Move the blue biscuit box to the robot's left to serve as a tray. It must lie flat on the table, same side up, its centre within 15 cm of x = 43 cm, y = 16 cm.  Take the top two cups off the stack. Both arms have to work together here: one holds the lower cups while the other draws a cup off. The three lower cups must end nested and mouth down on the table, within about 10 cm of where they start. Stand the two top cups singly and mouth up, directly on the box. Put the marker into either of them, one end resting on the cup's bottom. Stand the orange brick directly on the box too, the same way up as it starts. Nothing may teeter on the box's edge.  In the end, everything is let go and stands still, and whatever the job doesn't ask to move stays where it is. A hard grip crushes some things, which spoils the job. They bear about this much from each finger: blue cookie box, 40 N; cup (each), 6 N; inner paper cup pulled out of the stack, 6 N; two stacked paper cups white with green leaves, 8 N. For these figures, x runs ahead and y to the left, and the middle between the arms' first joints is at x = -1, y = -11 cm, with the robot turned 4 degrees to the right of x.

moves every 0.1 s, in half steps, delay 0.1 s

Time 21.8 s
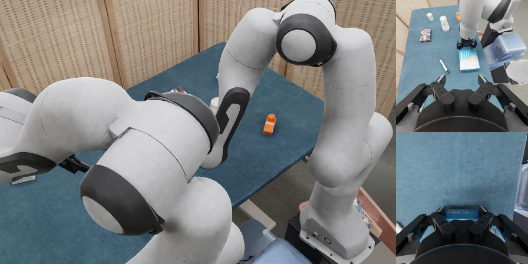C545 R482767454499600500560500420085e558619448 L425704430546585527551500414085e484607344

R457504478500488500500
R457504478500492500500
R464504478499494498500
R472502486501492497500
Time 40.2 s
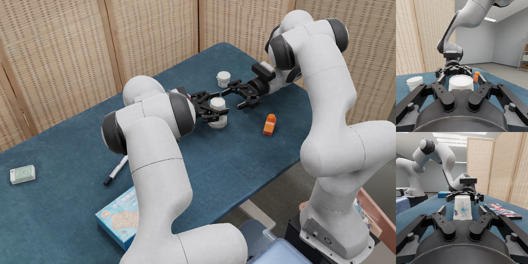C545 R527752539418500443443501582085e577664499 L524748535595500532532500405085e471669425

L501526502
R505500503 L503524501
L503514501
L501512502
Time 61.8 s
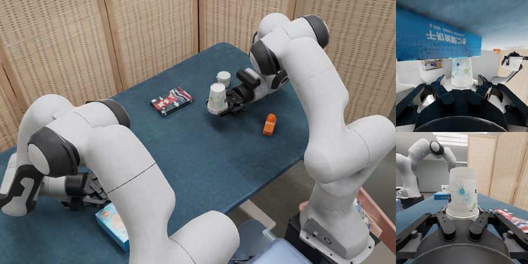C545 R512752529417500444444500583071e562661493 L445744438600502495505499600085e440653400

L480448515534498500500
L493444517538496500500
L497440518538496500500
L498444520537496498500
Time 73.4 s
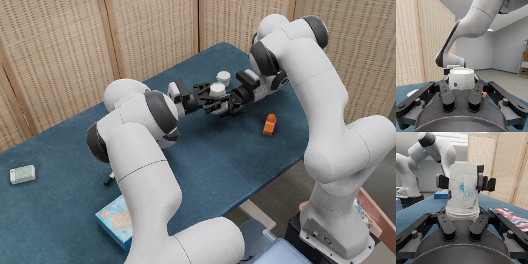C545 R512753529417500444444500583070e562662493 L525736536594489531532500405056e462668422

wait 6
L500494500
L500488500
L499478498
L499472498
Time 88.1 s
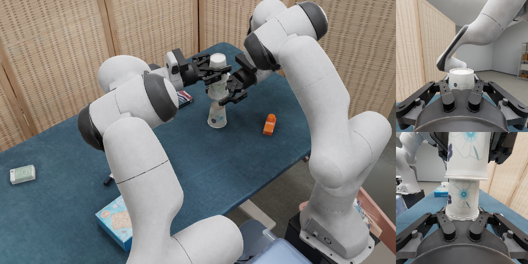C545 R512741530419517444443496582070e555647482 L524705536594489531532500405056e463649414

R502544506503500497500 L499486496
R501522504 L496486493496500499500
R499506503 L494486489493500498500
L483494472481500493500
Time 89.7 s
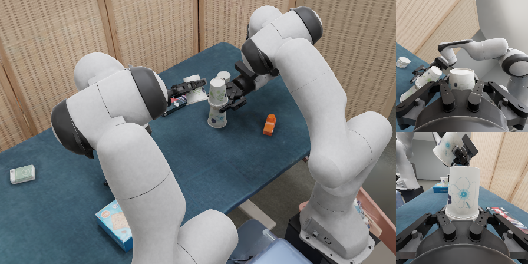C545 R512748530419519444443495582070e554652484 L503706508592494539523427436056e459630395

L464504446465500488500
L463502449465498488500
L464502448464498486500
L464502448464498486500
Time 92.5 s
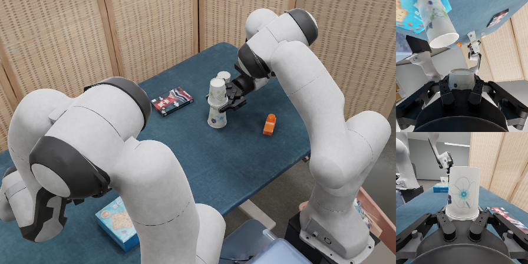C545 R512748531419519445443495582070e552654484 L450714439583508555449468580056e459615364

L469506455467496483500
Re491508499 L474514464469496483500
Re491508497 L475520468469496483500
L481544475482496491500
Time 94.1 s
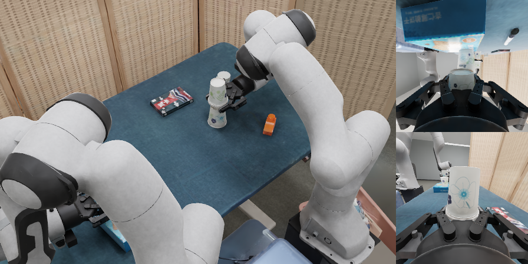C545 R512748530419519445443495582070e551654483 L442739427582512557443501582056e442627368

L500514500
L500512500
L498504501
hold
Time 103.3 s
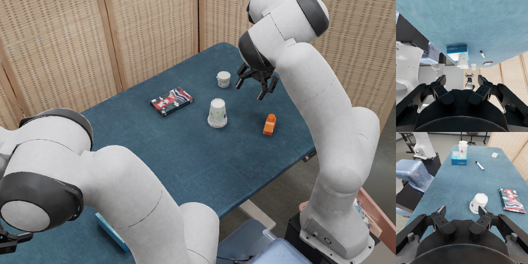C545 R544739530452570448425498567085e551632464 L394722394575542551444500583085e441625358

R588524447522458491500e569438465
R585522452525452492500e576440461
R577520458527444493500e581442457
R567516468530438497500e584448454
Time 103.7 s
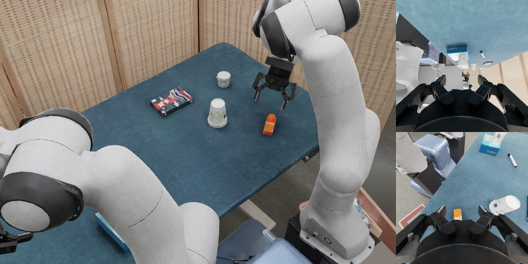C545 R562744520474582448408495538085e564621457 L394722394575542551444500583085e441625358

R554514478534434500500e583454452
R539508490534432502500e585460450
R520502498535430504500e583468450
R504496507535432505500e579474452
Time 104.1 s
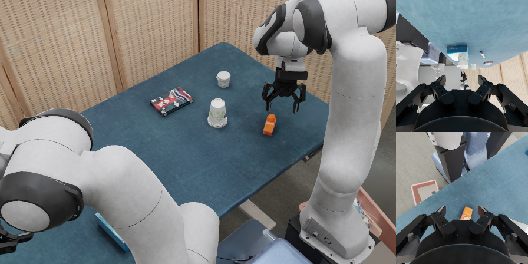C545 R572747516496592461401491489085e580612448 L394722394575542551444500583085e441625358

R492492509535434510500e577480452
R481488512535438510500e569486455
R470484512532444509500e563492461
R465482509528452508500e554496466
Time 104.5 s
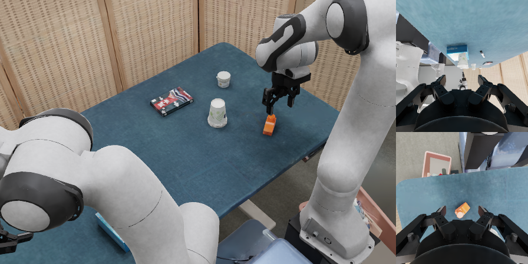C545 R570745518503599484418494443085e593608440 L394722394575542551444500583085e441625358

R468480506523462507500e543498471
R477484507517472507500e531500478
R485488505512482505500e518500486
R495494504505492503500e508500493
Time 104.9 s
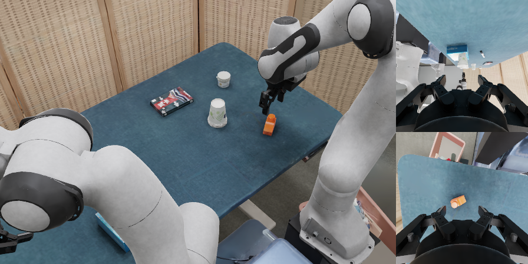C545 R564742518500600499436499424085e601608435 L394722394575542551444500583085e441625358

R497494505
R497494505
R497494505
R497494503
R497496503
R499496503
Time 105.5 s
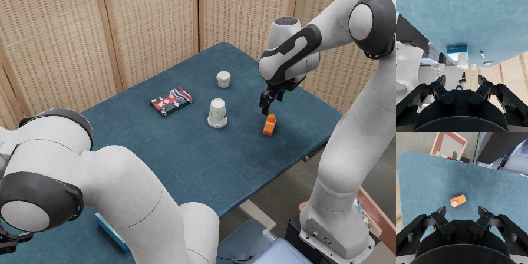C545 R564742519500600499436499423085e602608434 L394722394575542551444500583085e441625358

hold
hold
hold
hold
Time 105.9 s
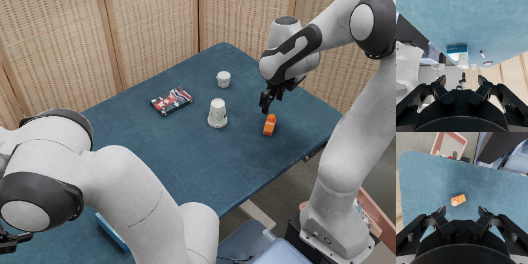C545 R564742519500600500437500423085e602608434 L394722394575542551444500583085e441625358

hold
R503514510502500499473
R506528519502498499473
R512548532499494498476
R509550535499494498485
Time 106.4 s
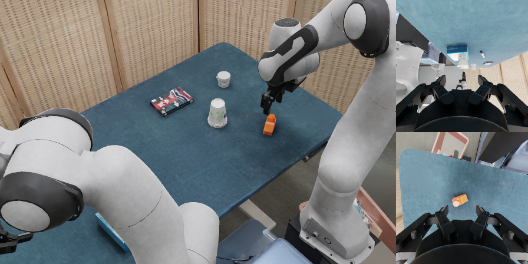C545 R565745521500600501438501422068e598608437 L394722394575542551444500583085e441625358

R503532528500496500494
R501528516
R504526511
R506524511500498500500
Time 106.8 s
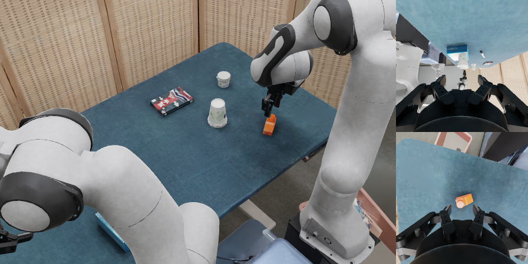C545 R566752525500600500440500420058e586610443 L394722394575542551444500583085e441625358

R500522506
R497516503
R502520506
R499514504
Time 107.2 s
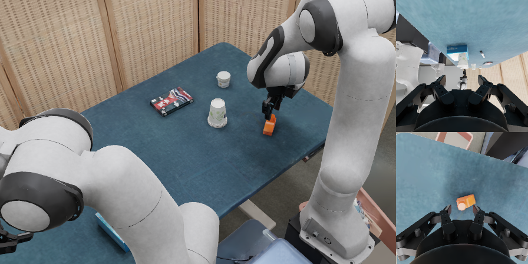C545 R567756526500600500440500420058e580611446 L394722394575542551444500583085e441625358

R497510503
R501512502
R503516503
R501518502
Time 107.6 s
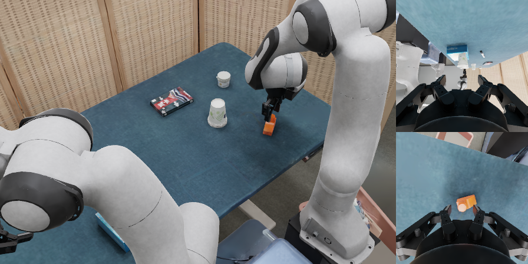C545 R567759526500600500440500420058e577612448 L394722394575542551444500583085e441625358

R497510503
R499504503
R501500504502500499460
R501500502502500499460
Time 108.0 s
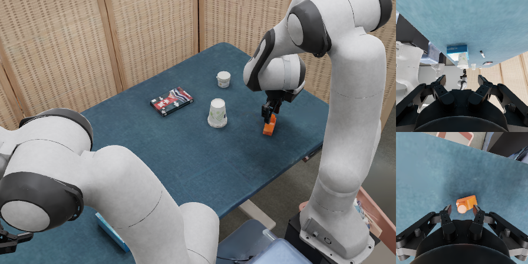C545 R566760526500600500440500420056e574613449 L394722394575542551444500583085e441625358

R501502502500500500460
R500502500500500500460
R499500503500500500463
R499500503500500500472
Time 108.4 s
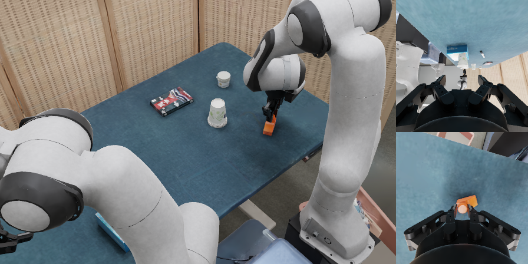C545 R566761527500600501440501420026e574613449 L394722394575542551444500583085e441625358

R500500500500500500476
R500500500500500500476
R500500500500500500476
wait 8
R500480500
R500460500
R496434495
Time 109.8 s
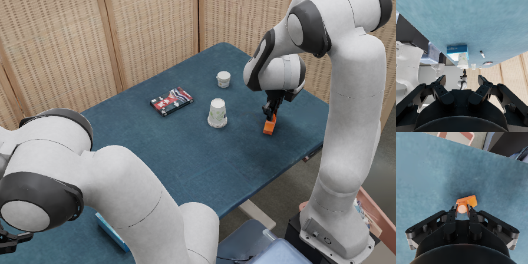C545 R566759527501600501440501420024e577613448 L394722394575542551444500583085e441625358

R496426489
R484432476500486500490
R470440466499470498490
R458450455499464498490
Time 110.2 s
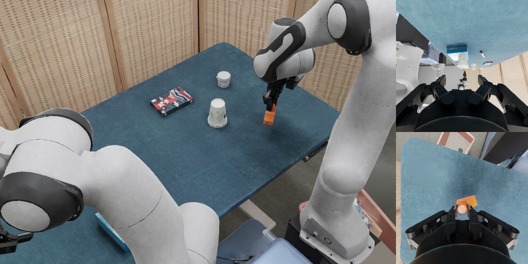C545 R564745524500600501447500415024e594609439 L394722394575542551444500583085e441625358

R456452453499462498490
R455454451500462500490
R455454451500462500490
R454462450500464500490
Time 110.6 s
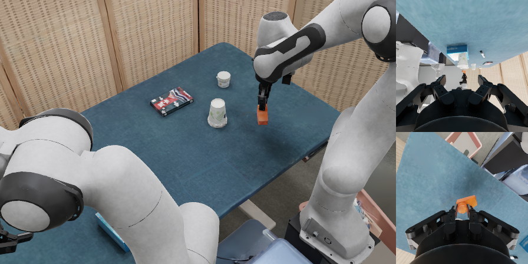C545 R554735515500600500473500404024e607608432 L394722394575542551444500583085e441625358

R455470451502464499490
R473484469502478499490
R471488467502478499490
R464488459500470500490
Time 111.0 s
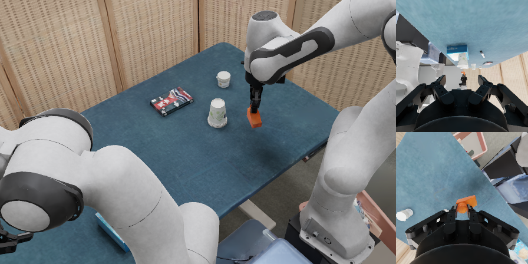C545 R545730506500600500495500400024e614610429 L394722394575542551444500583085e441625358

R464488461500476500490
R469492462500478500490
R467496462500472500490
R464496461502476499490
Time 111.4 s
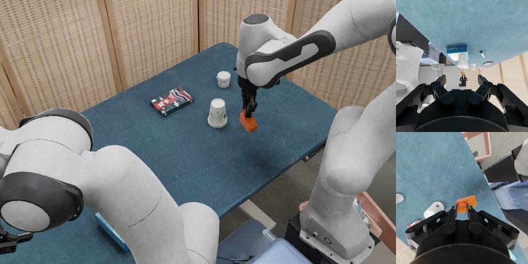C545 R538729498500600500515500401024e616610429 L394722394575542551444500583085e441625358

R464496461502476499490
R464494459501470502490
R464494461501478502490
R464494461500478500490
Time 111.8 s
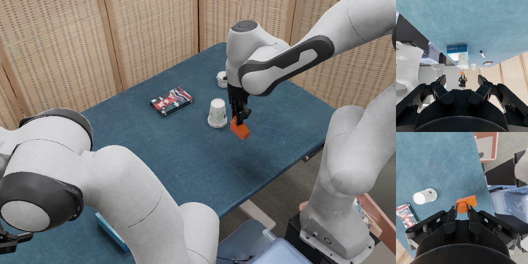C545 R530729489500600500534500406024e616610430 L394722394575542551444500583085e441625358

R462494462500470500490
R465496463500476500490
R462496462500478500490
R462496462500472500490
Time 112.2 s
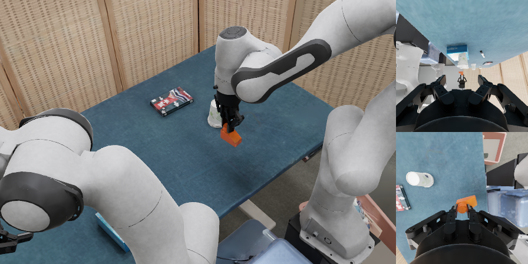C545 R522728481500600500551500414024e615610431 L394722394575542551444500583085e441625358

R463494464500476500490
R463496464502476499490
R463496464500472500490
R463496464500478500490
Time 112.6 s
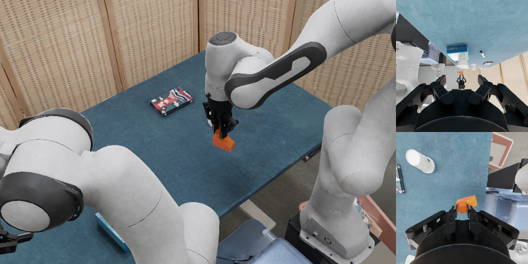C545 R514727472500600500569500428024e612609433 L394722394575542551444500583085e441625358

R461496462500476500490
R459496463500470500490
R463494464501478502490
R461498464502478499490
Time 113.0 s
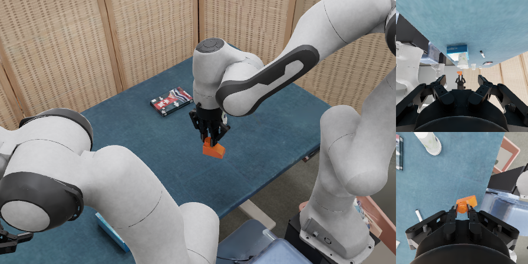C545 R507727464500600500580500440024e608609434 L394722394575542551444500583085e441625358

R461496462500470500490
R461496462500476500490
R461496464500478500490
R461496464501472502490
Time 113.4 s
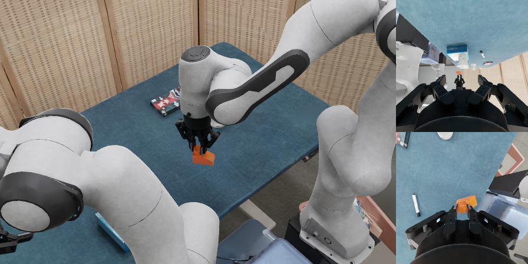C545 R499726456501600500590499456024e601608435 L394722394575542551444500583085e441625358

R463496464501476502490
R461498462500476500490
R458498461500470500490
R462494466500478500490
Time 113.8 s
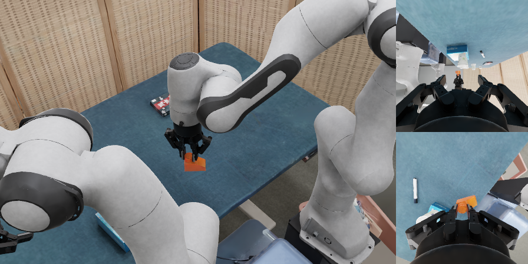C545 R492726448500600500597500475024e596607434 L394722394575542551444500583085e441625358

R461496464500478500490
R459496463500470500490
R461494464500476500490
R462498462502478499490
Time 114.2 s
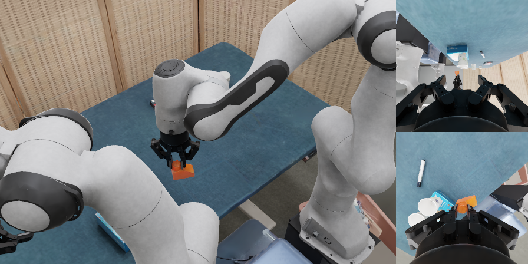C545 R483725440500600500600500494024e589607431 L394722394575542551444500583085e441625358

R461496462500470500490
R464494465498476501490
R461498462500478500490
R459496463500470500490
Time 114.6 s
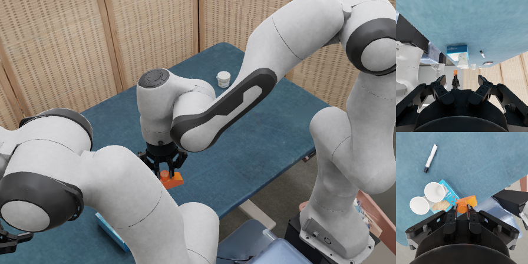C545 R476725432501600500599499512024e581608428 L394722394575542551444500583085e441625358

R461494464500476500490
R462498462500478500490
R459496463500470500490
R463494464498476501490
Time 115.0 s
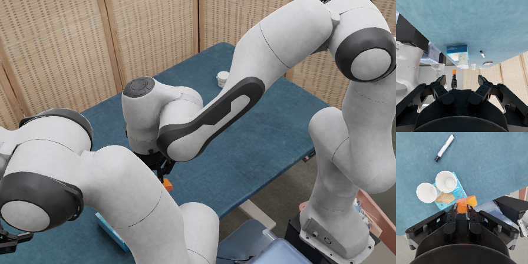C545 R468724424500600500595500532024e575609424 L394722394575542551444500583085e441625358

R459506465500478500490
R455514470500472500490
R465508476500482500490
R469520481
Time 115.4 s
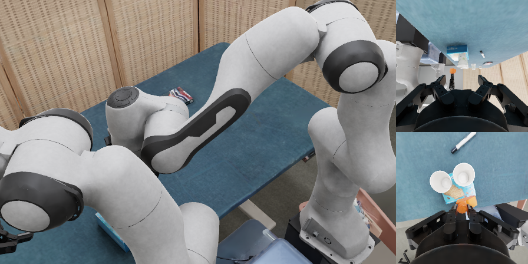C545 R460726416500600500587500549024e567611419 L394722394575542551444500583085e441625358

R477524493
R470530491
R471526488
R481514493
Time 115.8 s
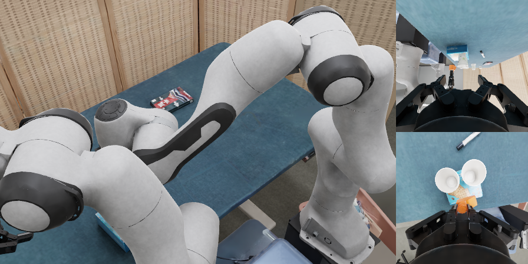C545 R455731413501600500587499549024e560614415 L394722394575542551444500583085e441625358

R485508499
R487510500
R487512498
R489512497
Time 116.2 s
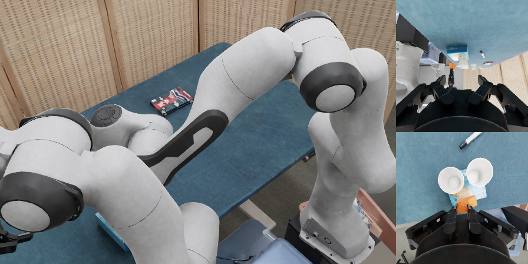C545 R452734412501600500587499549024e557616413 L394722394575542551444500583085e441625358

R489510499
R489510499
R489508499
R494502500
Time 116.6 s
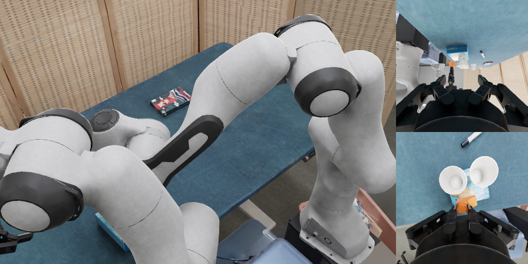C545 R450737411501600500587499549024e555617412 L394722394575542551444500583085e441625358

R497498503
R499496504
R499496503
hold
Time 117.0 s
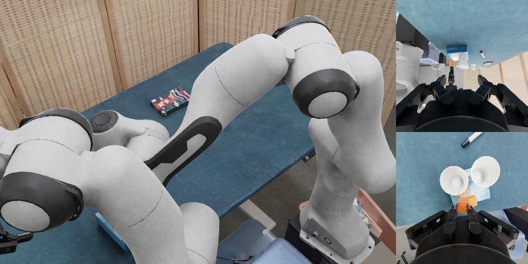C545 R450737411501600500587499549024e554617412 L394722394575542551444500583085e441625358

hold
hold
hold
hold
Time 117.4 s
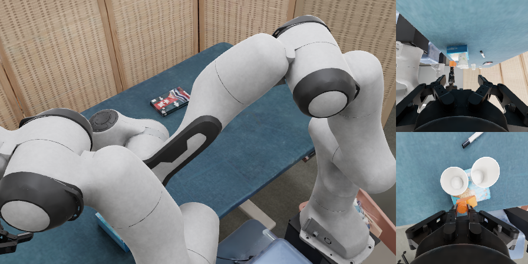C545 R450736411501600500587499549024e554618412 L394722394575542551444500583085e441625358

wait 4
R497518503
R493530504
R492530502
R491524499
R491516499
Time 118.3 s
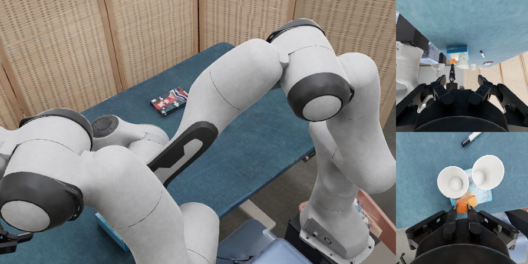C545 R449741412501600501587499549024e552619411 L394722394575542551444500583085e441625358

R492520502
R492518502
R495514497
R495512497
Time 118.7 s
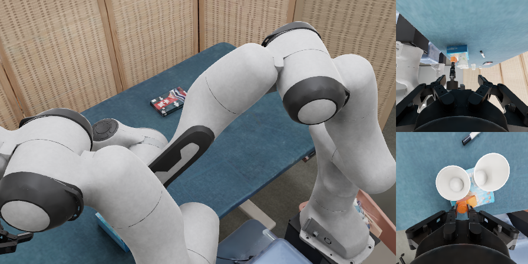C545 R449744412501600501587499549024e550620410 L394722394575542551444500583085e441625358

R496512499
R496514499
R497514499
R497512499
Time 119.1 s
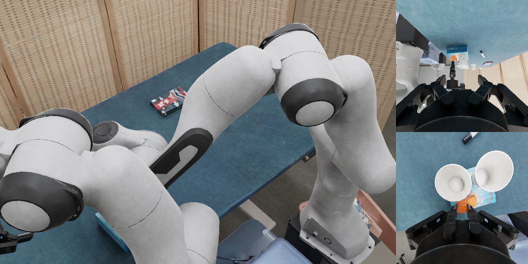C545 R448746412501600500587499549024e549621410 L394722394575542551444500583085e441625358

R498508501
hold
R497502499499500503514
R497502499499500503514
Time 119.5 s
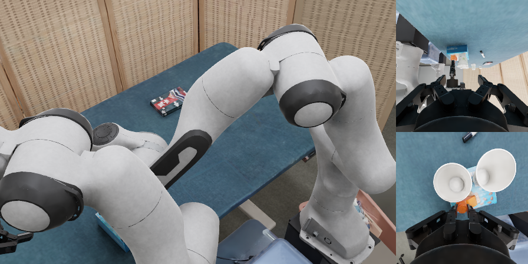C545 R448747412501600501587499549024e548621410 L394722394575542551444500583085e441625358

R497502499500500500514
R500500500500500500507
hold
hold
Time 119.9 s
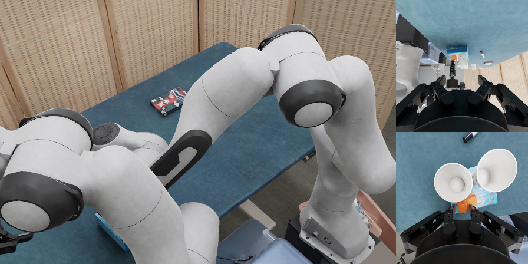C545 R448747412500600500587500549038e548621410 L394722394575542551444500583085e441625358

hold
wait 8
R500482500
R500462500
R500434500
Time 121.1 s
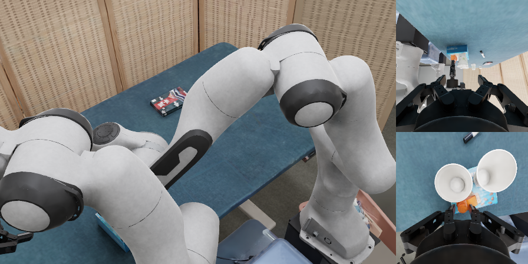C545 R448746412499600500587501549038e549621410 L394722394575542551444500583085e441625358

R501422504
R495436516504506499500
R491454530508514498500
R482480548514524498500
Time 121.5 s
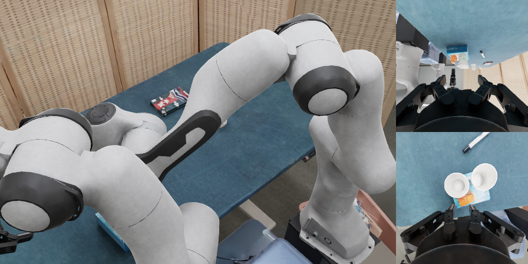C545 R447731415499600502589500545038e554617413 L394722394575542551444500583085e441625358

R476490556516530499500
R470498562519532500500
R470500562518532498500
R470498562518532498500
